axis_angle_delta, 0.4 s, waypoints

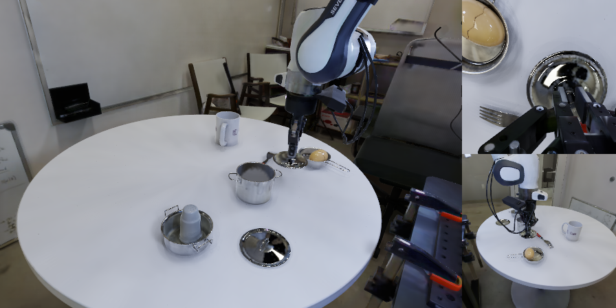R 498 -105 79, -1 0 -100, -31 95 0, 14. Camera 228 539 414, 53 -71 -46, -79 -61 5

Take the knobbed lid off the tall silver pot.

position: 0.0 -0.3 -3.2; rotation: -0.24 -0.88 -0.42 0.6; gripper: 0.0
